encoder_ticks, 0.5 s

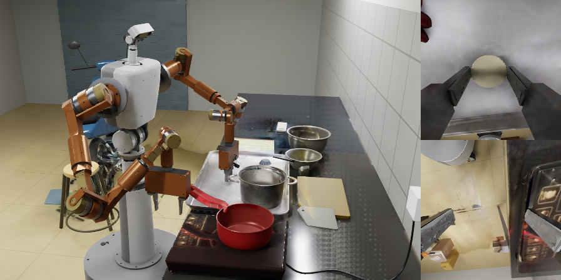R joints 126 -52 -87 -114 64 134 -49, 343 -464 96, 0 -2 -100, 100 2 0, 84. L joints 12 97 -20 -74 -66 94 -88, 424 -6 33, 0 -1 -100, -1 -100 1, 43. Camera 940 -1679 848, -32 88 -34, 94 34 0
3486,1459,1059,752,2772,3569,1485,84,2187,3151,1819,1209,1295,3112,1050,43

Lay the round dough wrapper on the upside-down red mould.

3486,1459,1059,752,2772,3569,1485,84,2168,3144,1822,1197,1276,3117,1040,41
